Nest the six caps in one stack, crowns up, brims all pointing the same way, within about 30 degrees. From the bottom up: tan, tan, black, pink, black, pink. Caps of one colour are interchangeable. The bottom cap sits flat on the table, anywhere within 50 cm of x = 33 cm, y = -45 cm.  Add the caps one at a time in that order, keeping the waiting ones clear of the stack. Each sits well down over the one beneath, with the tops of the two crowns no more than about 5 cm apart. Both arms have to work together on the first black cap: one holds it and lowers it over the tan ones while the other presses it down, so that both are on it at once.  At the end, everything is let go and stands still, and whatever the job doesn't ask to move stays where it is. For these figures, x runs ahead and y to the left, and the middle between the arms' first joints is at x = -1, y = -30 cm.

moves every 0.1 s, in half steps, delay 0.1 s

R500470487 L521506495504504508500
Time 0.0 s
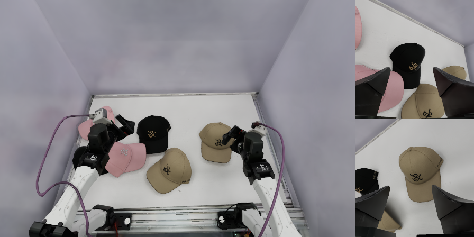C555 R567692357503550587588540474089 L440685371514533593585448506088

R498440474 L542512487509508516500
R498408461 L577522478517514529500
R499380460506500500500 L598518474527518539500
R499382453 L611506473539520547500
R499398449 L614498476548518550500
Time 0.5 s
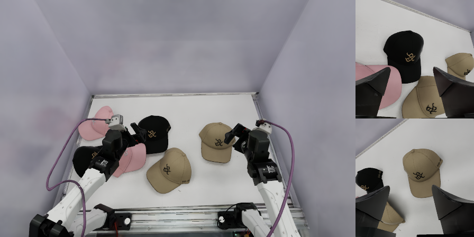C555 R567680353503549587588540474089 L455693366521534591591460494088

R497440461 L615500478551518554495
R498472474494502500500 L616508483551516556495
R501498485494504500500 L611508485551514556492
R503500491 L609502485551516554495
R501490496 L605498483552516552493
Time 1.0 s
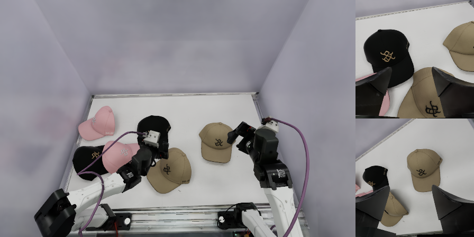C555 R566671348502550586588540474089 L482702358533523592594498467081

R503488499 L603496483551518549500
R502486501 L601498482549520549495
R502484501 L603494483549522549500
R501488503 L607484484548524546500
R499492502 L611476485548526544500
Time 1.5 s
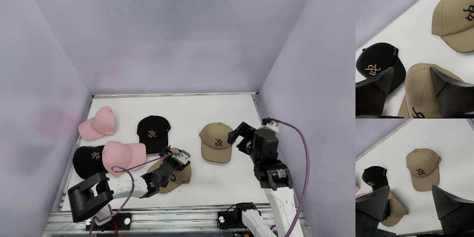C555 R567670347504551586588540473089 L503713351543518588578540453074

L607478484548526544500
L603486483546528545500
L599494481545528547500
L598498479543532548500
L599500477542534550500
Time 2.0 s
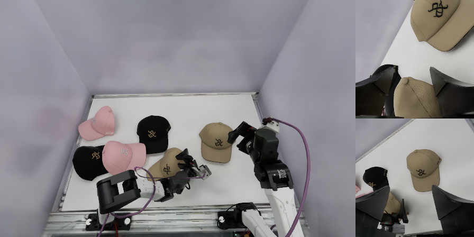C555 R567670347504550586588540473089 L520719347554515583550573454074

L598504474542536550500
L598508474539536552500
L596518474539536553500
L590526478536534550500
L583534480534534548500
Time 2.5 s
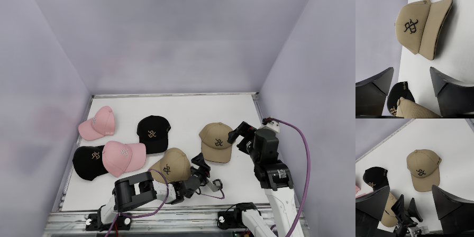C555 R567670347504550587588540473089 L537725342565520573510594466074

L568538485528528541500
L559534489524524534500
L546512490516518520500
L534494493510514508500
L525484494506510500500
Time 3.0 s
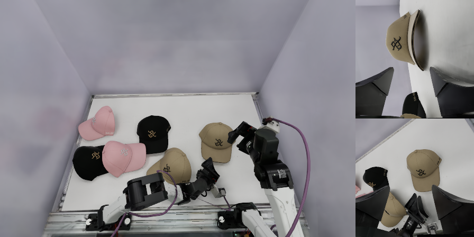C555 R567670347504550587588540473089 L544734341568527568485596477074

L525480496505508498500
L523480495504506495500
L522480497504504495500
L520482496502504494500
L514490496
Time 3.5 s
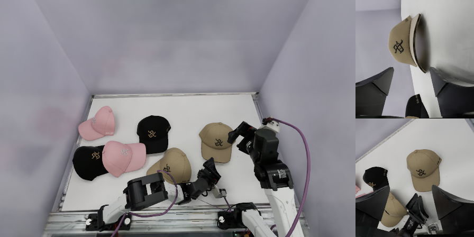C555 R567670347504550587588540473089 L546732341570525567485597479074

L506498496
hold
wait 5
L504506506496500501500
L509514510491502501500
L517514523489504501500
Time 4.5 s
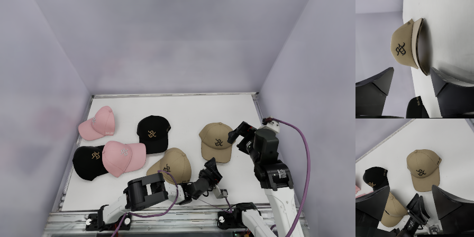C555 R567670347504550587588540473089 L548731340571525566485597480074

L521516532489502502500
L520514541490502503500
L515514554492498504500
L507514553492496504500
L503514546494496504500
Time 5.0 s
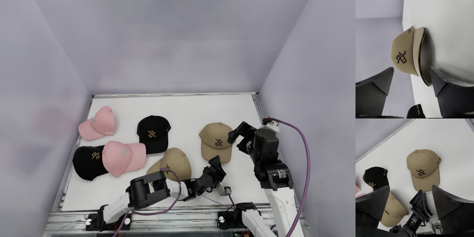C555 R567670347504550587588540473089 L553732344573525563486596478074

L498514529494498504500
L495512520494498504500
L495512515495498502500
L492508516
L492508516
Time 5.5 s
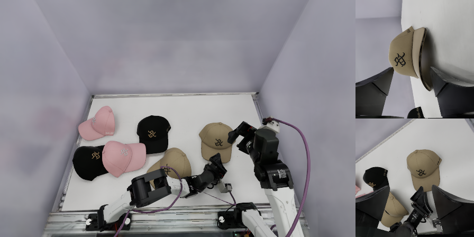C555 R567670347504550587588540473089 L555733347573527562485596477074

L492506516
L492506516
L494504511
L496502505
hold
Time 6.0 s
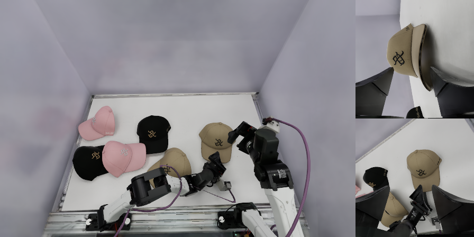C555 R567669347504550587588540473089 L554733349572528563485596475074

hold
hold
hold
L501498498500500500460
L501498498500500500460
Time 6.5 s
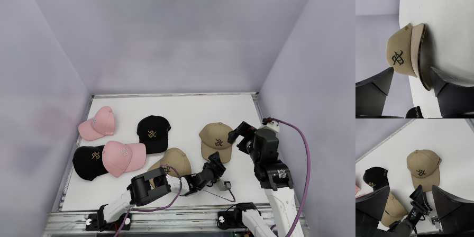C555 R567669347504550587588540473089 L553734349572529563485595474068

L501500498500500500460
L501498498502500501464
L503496499502500501470
L503496499502500501488
L497512497498502506492
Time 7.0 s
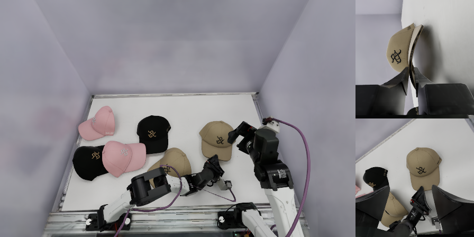C555 R567669347504550587588540473089 L554731350572525564488596476009

L496518494497502508492
L496518494497502508492
L496498505497504508492
L497478514497504508492
L496450541498508506492
L498426567496512505492
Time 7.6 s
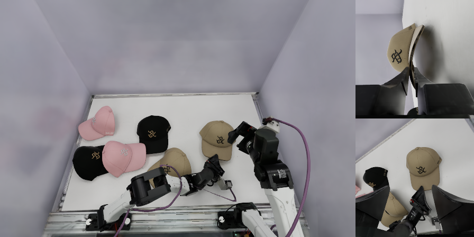C555 R567669347504550587588540473089 L554731350572526564487596475009

L496426609496518501493
L492438639496522499493
L488464650497526497495
L490466653500528494500
L498466647504532489500
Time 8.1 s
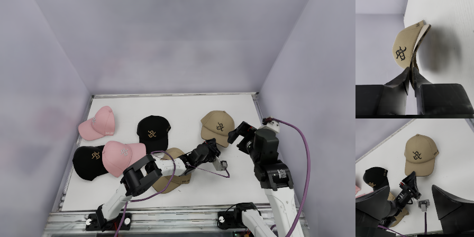C555 R567669347504550587588540473089 L552723373577530556484594471005

L503462639505536485496
L499452633509538480496
L491442632510540476496
L482436621514540471496
L474430605520540467496
